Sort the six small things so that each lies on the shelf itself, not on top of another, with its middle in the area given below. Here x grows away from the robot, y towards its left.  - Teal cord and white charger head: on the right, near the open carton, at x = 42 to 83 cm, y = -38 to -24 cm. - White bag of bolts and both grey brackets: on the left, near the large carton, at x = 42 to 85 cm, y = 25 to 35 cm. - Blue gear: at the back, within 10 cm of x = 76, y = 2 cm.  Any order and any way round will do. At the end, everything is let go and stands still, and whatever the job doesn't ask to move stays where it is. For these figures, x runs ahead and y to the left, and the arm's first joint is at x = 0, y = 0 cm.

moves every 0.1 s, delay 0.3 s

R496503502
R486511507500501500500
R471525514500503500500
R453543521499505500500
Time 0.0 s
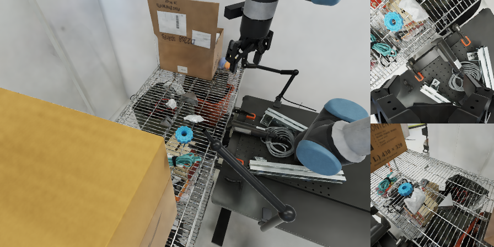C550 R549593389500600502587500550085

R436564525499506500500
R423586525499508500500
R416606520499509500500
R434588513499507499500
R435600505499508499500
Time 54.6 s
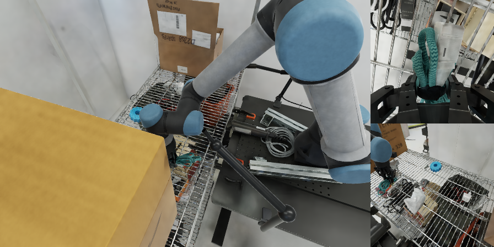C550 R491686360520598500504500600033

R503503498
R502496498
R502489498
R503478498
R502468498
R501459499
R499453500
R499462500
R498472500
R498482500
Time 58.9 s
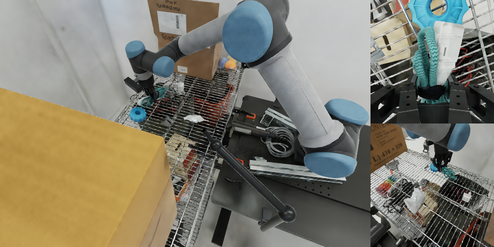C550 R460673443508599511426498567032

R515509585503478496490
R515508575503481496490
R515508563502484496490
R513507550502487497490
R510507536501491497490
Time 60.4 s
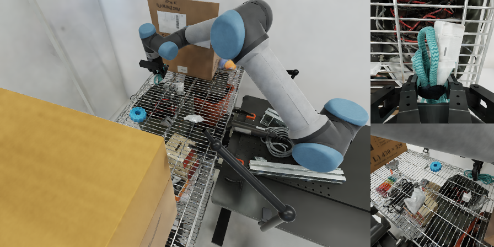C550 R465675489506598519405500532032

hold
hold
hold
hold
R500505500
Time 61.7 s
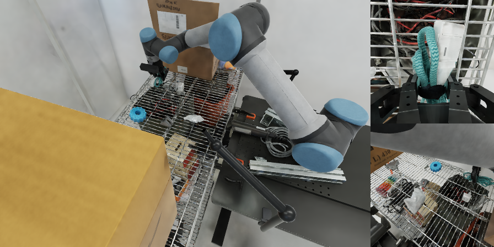C550 R465680489506598520405500532032

R501506498500500499540
R501504498500500500540
R500503498500500500529
R500502498500500500514
R500501499500499500513
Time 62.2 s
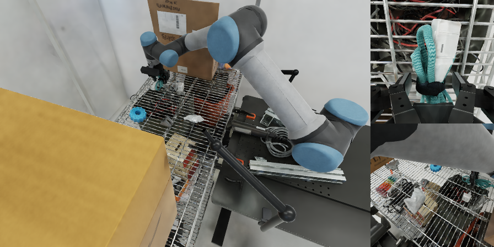C550 R465684489507598520405500532063

R500500499500499500505
hold
hold
hold
hold
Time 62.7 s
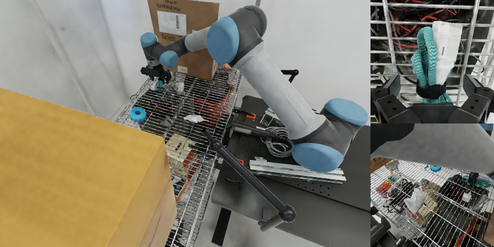C550 R465685489507598520405500532085

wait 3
R500491501
R500484501
R500474501
R500466501
R500461501
R499457501
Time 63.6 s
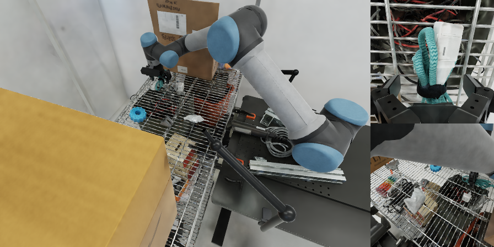C550 R465684489507598520405500531085

R499465501
R499474501
R499483501
R499489501
R499492502
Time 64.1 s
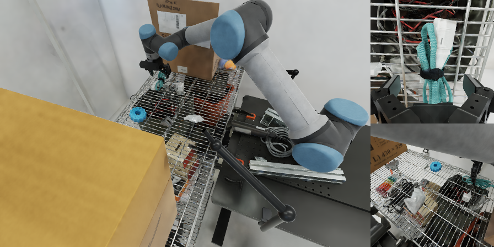C550 R465675489507598520405500531085

R499494501
R499497501
hold
hold
hold
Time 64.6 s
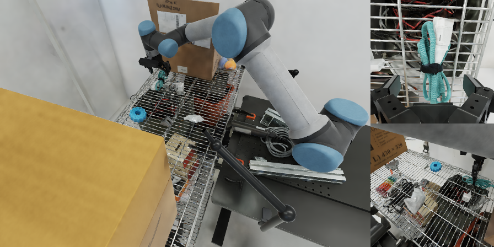C550 R465671489507598520405500531085

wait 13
R501501498499501500500
R503500494499504501500
R507499487499508502500
R511497479499514503500
R516493470499519505500
R520490461499525506500
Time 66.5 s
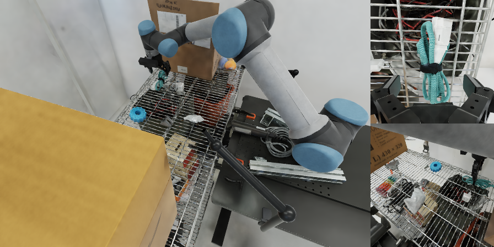C550 R465671488506598519405500532085

R525488452498530507500
R530488443498534508500
R535488435498537508500
R540488429497540508500
R545489423497542508500
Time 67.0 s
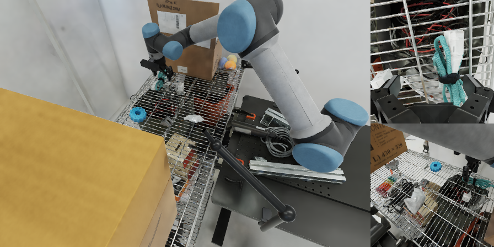C550 R471671479506599516414497552085

R549489419496544508500
R552491416496545508500
R555492415496545507500
R556494415496544506500
R557495417496543505500
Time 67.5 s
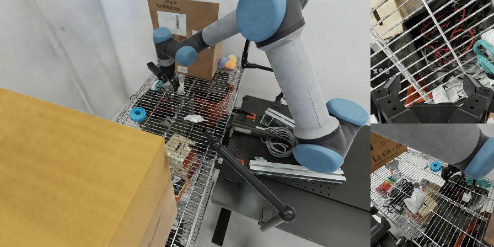C550 R484670458504599510443494582085

R555496420496540505500
R552497426496537504500
R548498433497533503500
R542498442497528503500
R534498453498523502500
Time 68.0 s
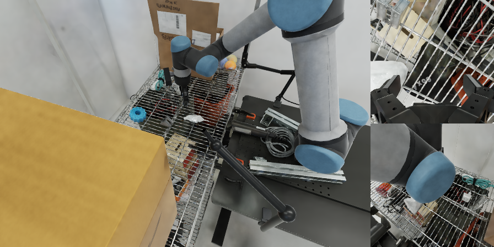C550 R501669434502600504485497599085

R524498466498516502500
R515497478499510501500
R508497488500506501500
R503497494500503501500
R501497497
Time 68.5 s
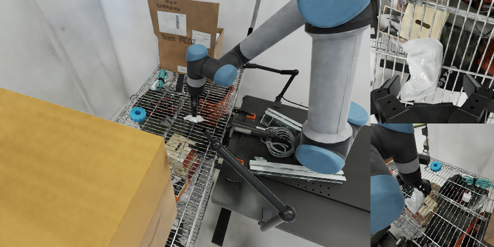C550 R514670418501600500513500599085

R499496499
R499496500
R499496500
R499497500
hold
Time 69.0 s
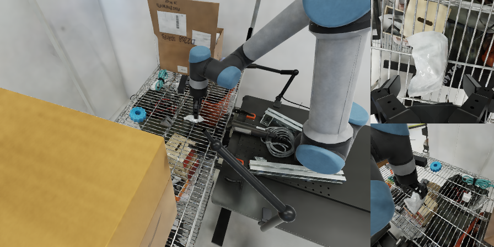C550 R516670415501600499517501599085

hold
hold
hold
hold
R499505500500502500500
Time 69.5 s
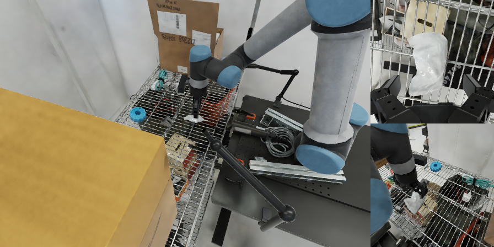C550 R515669415500600500517500598085

R499509499500504500500
R498513498500506500500
R498516498500507499500
R499520498500506499500
R500523498500504499500
R501521499
R501522499
R501523499
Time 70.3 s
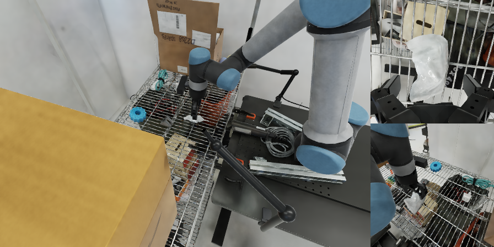C550 R515672415499600500523500597085

R501521499
R502522499
R502523500
R502521500
R502522500
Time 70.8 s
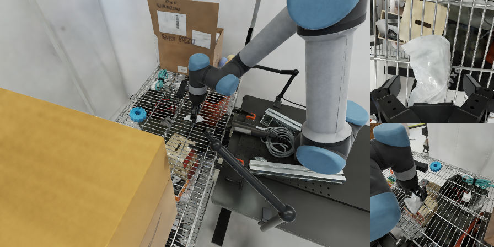C550 R514677415499600500524500597085

R502523500
R502521500
R502516500499500499460
R502511500499500499460
R502507500499500499460
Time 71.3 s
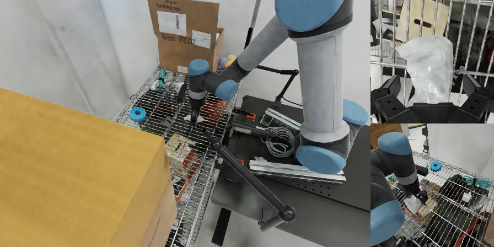C550 R514682415499600500524500597085

R502505500500500500460
R501504500500500500460
R501503500500500500460
R501503500500500500460
R501502500500500499460
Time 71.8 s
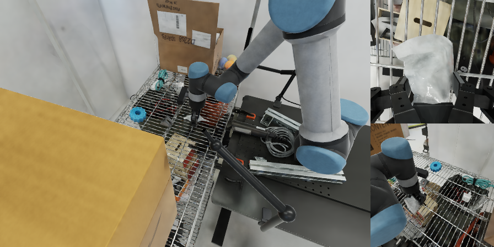C550 R515686415500600500524500597054

R502502500500500499461
R502501499500500499461
R502501499499500499461
hold
hold
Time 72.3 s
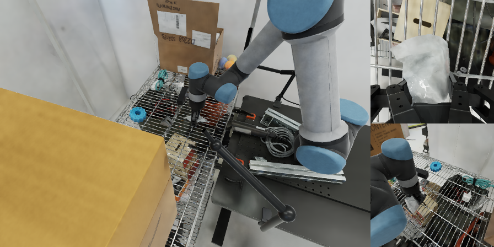C550 R514686415500600500524500597039

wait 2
R501494499
R501487499
R498472491
R494457484
R494461485
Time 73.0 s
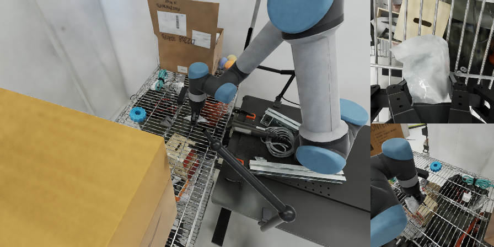C550 R515686415500600500524500597039

R494469488
R496480493
R497488496
R497492499
R497494499
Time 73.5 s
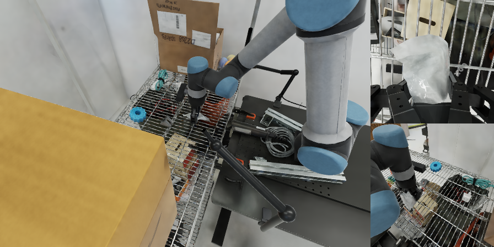C550 R514678411501600499524501597038

R497495500
R498497500
R499498500
hold
hold
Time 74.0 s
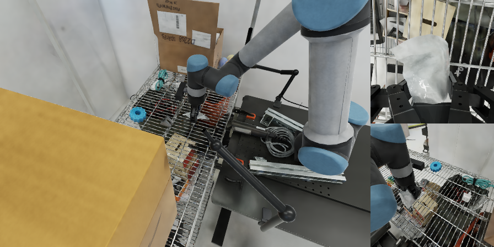C550 R514676411501600499524500597038

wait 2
R494502492
R478503470499498501490
R456504436498495502490
R436507395497492502490
R445506406497493501490
R441508377496491501490
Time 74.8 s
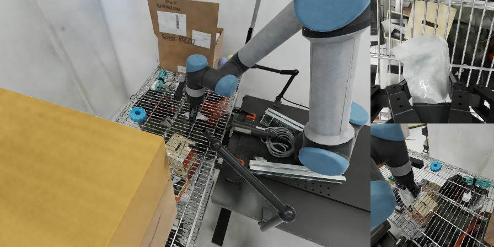C550 R512675408500600499523501597038

R459507405497493500490
R458508380496492500490
R463509364495491500490
R473508387496492499490
R479508386496493499490
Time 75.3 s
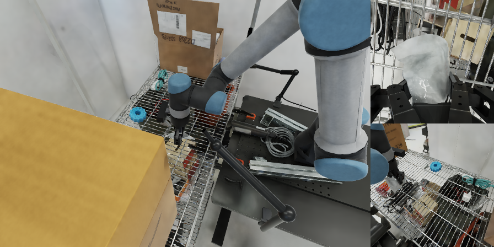C550 R496676381498600497516503599038

R488507408497494499490
R493506434498496499490
R497505458498497499490
R499505477
R501504489
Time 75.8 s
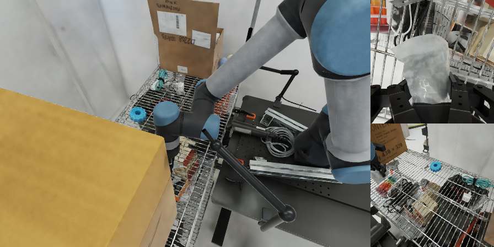C550 R488677347498600493508507599038

R501504495
R501504498
R501503499
R501502500
hold
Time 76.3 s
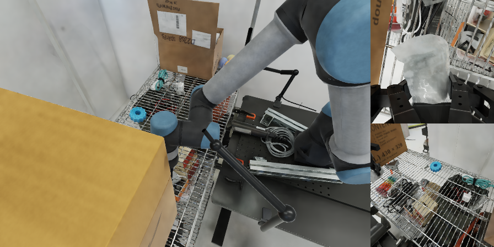C550 R487678337499600491506509599038

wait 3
R500506500
R500512500
R500513500
R500517500
R500519500
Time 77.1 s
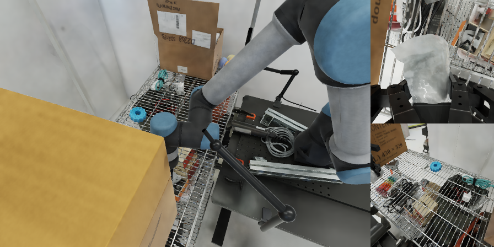C550 R488679336500600491506509599038

R501517500
R501512500500500500540
R501508500500500500540
R501504500500500500540
R501503500500500500540
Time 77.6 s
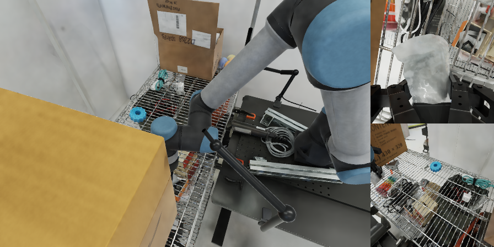C550 R487684336500600491506509599038

R501502500500500500534
R501501500500500500518
hold
hold
hold
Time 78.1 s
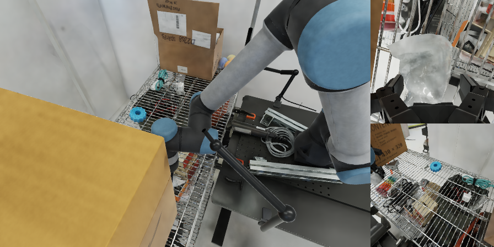C550 R487685336499600491506509599076

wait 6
R500493500
R500486500
R500471500
R499458500
R499448500
R498441500
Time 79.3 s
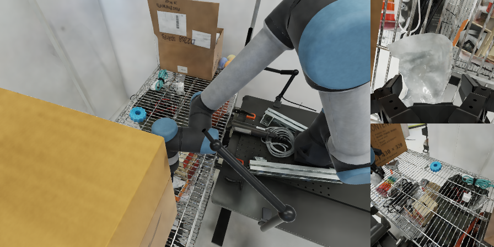C550 R488684336500600491506509599080

R498453500
R498466501
R498479501
R498488500
R498492500
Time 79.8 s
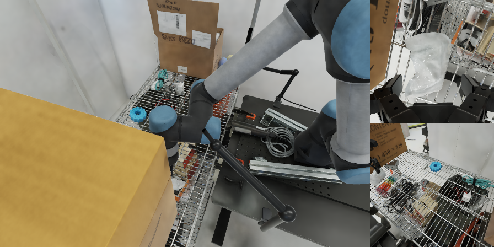C550 R488672336500600491506509599080

R498495500
R498496500
R499498500
R499499500
hold
